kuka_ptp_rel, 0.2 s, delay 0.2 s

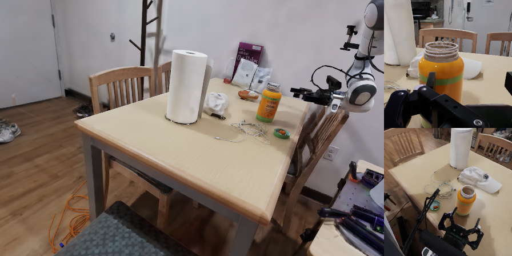R joints -25 40 -35 -121 104 74 27, 502 -311 159, 86 51 -3, 51 -86 2, 88. Camera 137 826 408, 58 -69 -43, -71 -69 14

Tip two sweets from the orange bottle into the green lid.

PTP_REL {A1 0.33, A2 -0.02, A3 -0.26, A4 -0.30, A5 0.26, A6 -0.15, A7 -0.14}
GRIP(87.8)
